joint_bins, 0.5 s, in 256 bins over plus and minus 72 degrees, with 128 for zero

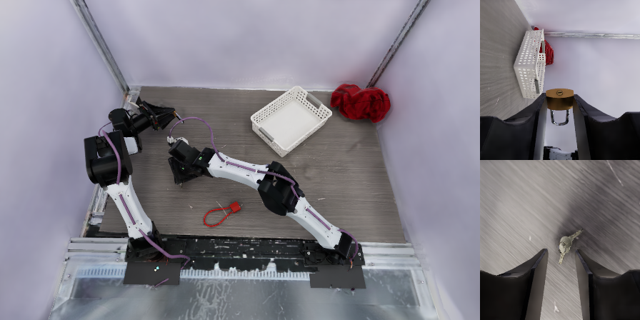R joints 62 145 125 -32 -2 32, 265 250 32, 25 56 -79, 56 -75 -36, 34. L joints 18 123 64 58 64 -90, 485 286 156, 69 -72 -1, 3 1 100, 30. Camera -138 22 933, 48 0 -88, 1 -100 1

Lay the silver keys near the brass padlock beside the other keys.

125 115 117 116 123 109 98 128 128 128 128 128 128 0
